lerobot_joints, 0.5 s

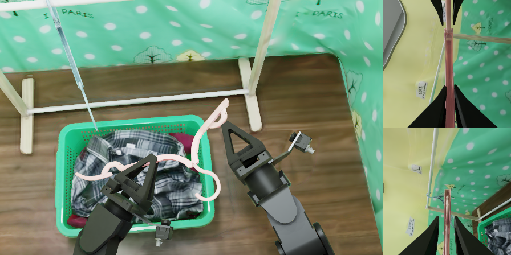R joints 1 4 22 -125 -77 -30 7, 402 -51 381, 92 40 2, 13 -23 -96, 20. L joints -7 -17 -15 110 -66 3 23, 376 92 343, 72 -65 25, 13 -22 -97, 10. Camera 89 59 1156, 39 -5 -92, -14 -99 0
{"right_j1.pos": 1.4, "right_j2.pos": 4.5, "right_j3.pos": 22.4, "right_j4.pos": -125.1, "right_j5.pos": -76.6, "right_j6.pos": -29.8, "right_j7.pos": 7.4, "right_grip.pos": 20, "left_j1.pos": -6.9, "left_j2.pos": -16.9, "left_j3.pos": -14.6, "left_j4.pos": 110.0, "left_j5.pos": -65.9, "left_j6.pos": 3.0, "left_j7.pos": 23.1, "left_grip.pos": 10}

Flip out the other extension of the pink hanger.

{"right_j1.pos": -0.1, "right_j2.pos": 3.4, "right_j3.pos": 22.8, "right_j4.pos": -123.5, "right_j5.pos": -76.8, "right_j6.pos": -30.2, "right_j7.pos": 7.7, "right_grip.pos": 1, "left_j1.pos": -6.9, "left_j2.pos": -16.9, "left_j3.pos": -14.6, "left_j4.pos": 110.1, "left_j5.pos": -65.8, "left_j6.pos": 3.0, "left_j7.pos": 23.1, "left_grip.pos": 0}
